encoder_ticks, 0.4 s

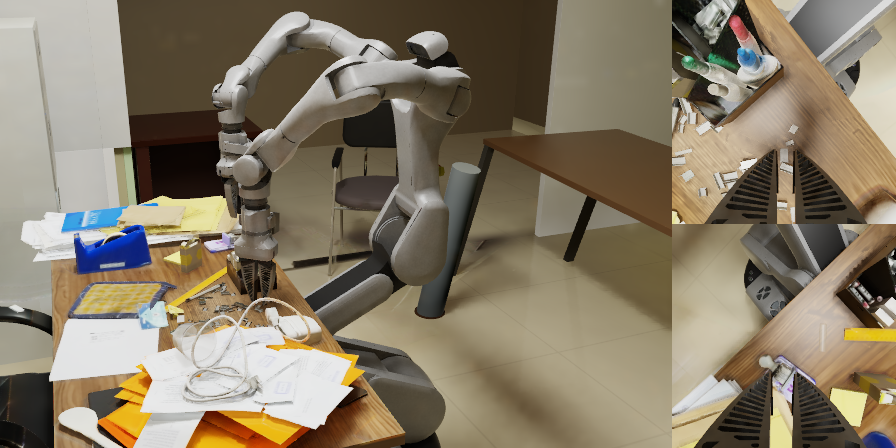R joints 45 -58 -148 -113 8 5 62, 186 -271 117, 0 -1 -100, 67 74 -1, 26. L joints -27 30 138 -104 -27 18 -48, 214 132 26, 0 0 -100, -78 62 0, 20. Base. Camera 559 1747 818, -30 -89 -34, -95 32 0
2565,1392,368,758,2143,2100,2757,26,1744,2390,3622,864,1737,2249,1500,20,0,0,2048

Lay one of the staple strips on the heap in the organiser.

2565,1392,368,758,2143,2100,2757,28,1758,2385,3622,874,1740,2250,1507,20,0,0,2048
